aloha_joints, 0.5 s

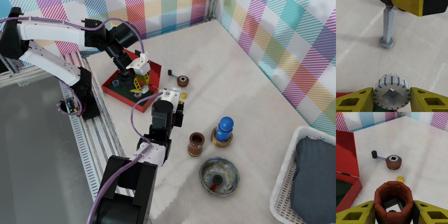R joints 53 91 39 32 0 1, 276 50 153, 58 74 -34, 79 -61 0, 33. L joints -16 54 39 -41 30 30, 208 161 149, 33 -62 -71, -83 -55 9, 33. Camera 46 -413 865, 23 50 -83, 91 -42 0
[-0.272, 0.937, 0.682, -0.717, 0.531, 0.522, 0.36, 0.918, 1.583, 0.685, 0.558, -0.007, 0.023, 0.36]

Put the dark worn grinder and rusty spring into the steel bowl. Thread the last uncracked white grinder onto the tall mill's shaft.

[-0.388, 0.877, 0.521, -0.057, 0.646, 0.161, 0.29, 0.687, 1.385, 0.593, 0.452, -0.223, -0.059, 0.30]
